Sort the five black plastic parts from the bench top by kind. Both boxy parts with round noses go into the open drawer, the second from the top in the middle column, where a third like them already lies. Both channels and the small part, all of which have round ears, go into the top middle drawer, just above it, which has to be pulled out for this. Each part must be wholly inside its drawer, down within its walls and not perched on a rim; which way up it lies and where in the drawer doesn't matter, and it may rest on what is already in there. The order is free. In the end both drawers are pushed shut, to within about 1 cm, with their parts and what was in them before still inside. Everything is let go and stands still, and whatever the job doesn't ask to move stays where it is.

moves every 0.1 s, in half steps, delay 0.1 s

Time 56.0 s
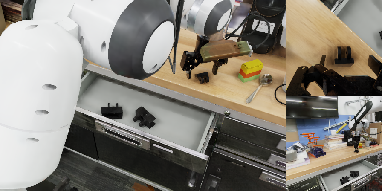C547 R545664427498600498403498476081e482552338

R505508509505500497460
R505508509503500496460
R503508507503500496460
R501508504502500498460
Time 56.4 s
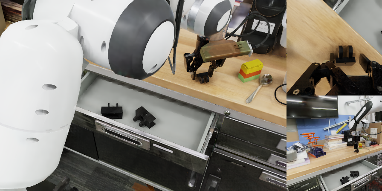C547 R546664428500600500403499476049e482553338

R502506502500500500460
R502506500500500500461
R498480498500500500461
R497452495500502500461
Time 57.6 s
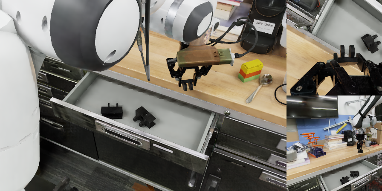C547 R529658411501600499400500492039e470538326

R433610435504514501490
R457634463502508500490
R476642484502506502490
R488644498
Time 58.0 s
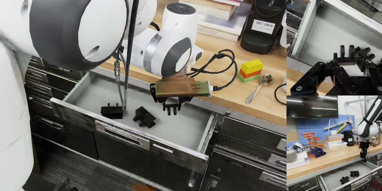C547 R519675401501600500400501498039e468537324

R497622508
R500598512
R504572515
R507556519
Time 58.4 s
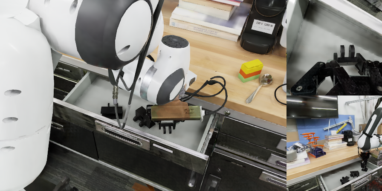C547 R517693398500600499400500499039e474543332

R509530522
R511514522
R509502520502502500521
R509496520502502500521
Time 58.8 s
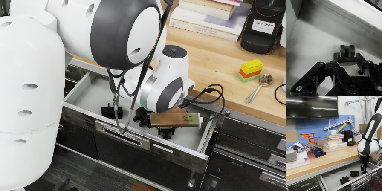C547 R517701399500600500400500499039e476548336

R507494517500502500521
R508496515500502500514
R504498513500502502506
R501500506
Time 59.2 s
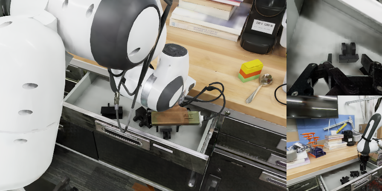C547 R518700400501600501400501500060e476548337

hold
hold
hold
hold
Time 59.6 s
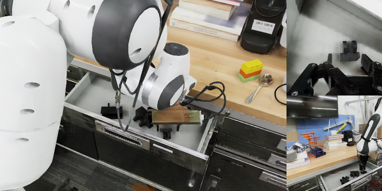C547 R518700401500600500400500500060e476548337

hold
hold
R498476500502510498500
R498454500507522497500
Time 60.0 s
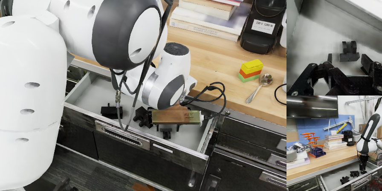C547 R518700401500600500400500501060e476548337

R498418500509540495500
R499386496513554494500
R486372473513558492493
R473370453513556492493
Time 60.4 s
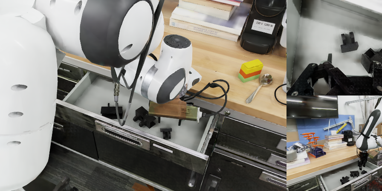C547 R520694404501600504401501517060e474545335

R450402407513542494473
R432432368513530494478
R424464342513518492460
R418482329514510490467
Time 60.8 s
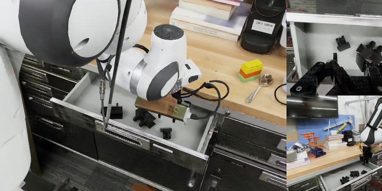C547 R516679394506599509408502540036e464534322

R428518357514506488468
R439544389514502488477
R461570437514500490486
R482586475511500492494
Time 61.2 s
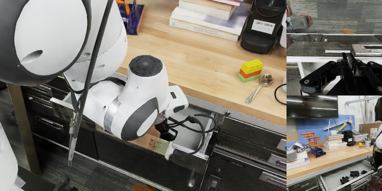C547 R506683375511598514410504544003e461530313

R504570511511500492500
R518550537511500492500
R525528557513498492500
R531510570516498490500
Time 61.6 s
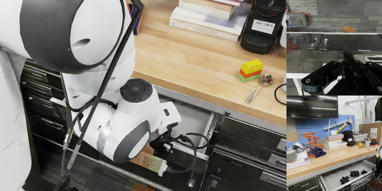C547 R506692374514597518410505544000e467535322

R539502583518500489500
R547496599522500487500
R557496625527500486500
R564496644529502484500
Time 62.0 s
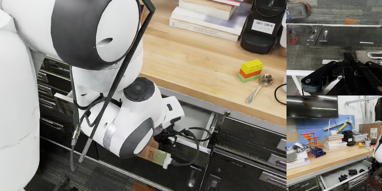C547 R510693382517596523410506544000e470538327

R563500642530502489500
R558502635530500493500
R549504613525498498500
R542506594522496503500
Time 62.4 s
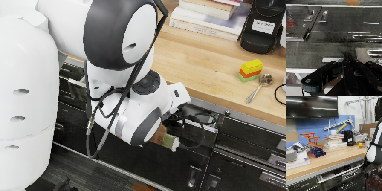C547 R519692403523591536410505544000e476546334

R535504574518496503500
R527502561512496502500
R520500554508498501500
R512500554506498501500
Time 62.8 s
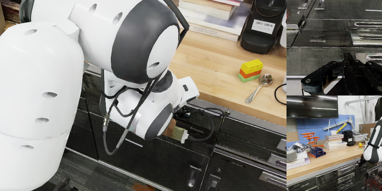C547 R525693412522588541410502544000e482550335

R504498541
R500500526
R494500513
R492500511
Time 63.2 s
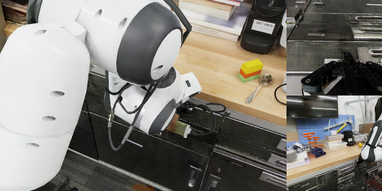C547 R528693418522588543410502543000e484553337

R491498509
R491498507
R493498507
R495498503
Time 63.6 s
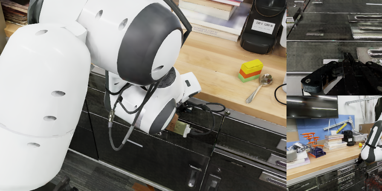C547 R527693418522588543410501543000e484553337

R498498502
hold
hold
hold
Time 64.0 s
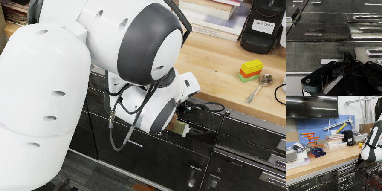C547 R526693419521588543410500543000e484553337

R502496500
R502496500
R502496500
R502496500
hold
R502496500
R490494472498500502514
R476490446496500501507
R460462411487500506540
R442436381478500511540
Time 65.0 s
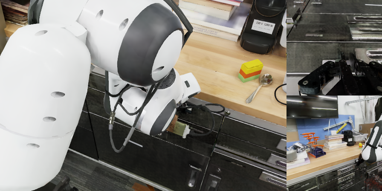C547 R527693418521588543410501543011e484553336

R441420385476500512540
R446412394474500512540
R458434418481500507540
R469462440485500506540
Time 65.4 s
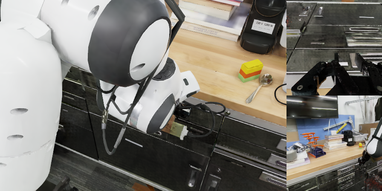C547 R521684406517592536410500543040e478541325

R474486457489500504539
R478502470491500505531
R482506475493500503523
R483506479493500503514
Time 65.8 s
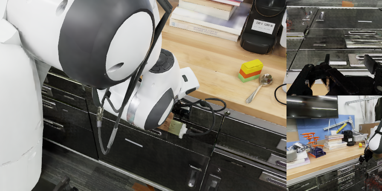C547 R519680402516593533410500543073e474537320

R488502484496500501506
R492496489
R497494495
R498494498
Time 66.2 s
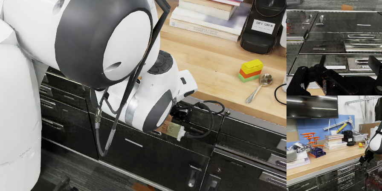C547 R518681400515594531410500543083e473537320

hold
hold
hold
hold
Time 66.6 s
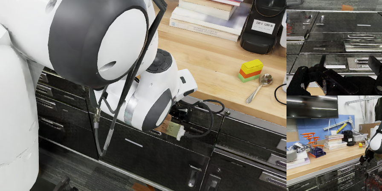C547 R517680399515594531410501543083e472536319

hold
hold
hold
hold
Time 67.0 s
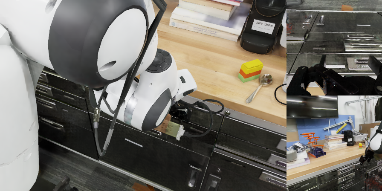C547 R517680399515594531410500543083e472536319

hold
hold
hold
hold
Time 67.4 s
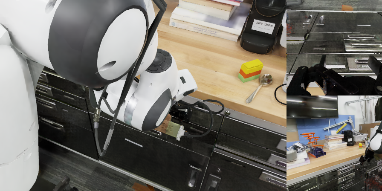C547 R517680399515594531410501543083e472536319

hold
hold
hold
hold
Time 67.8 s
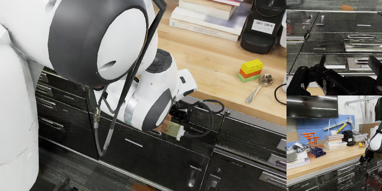C547 R517680399515594531410501543083e472536319

done
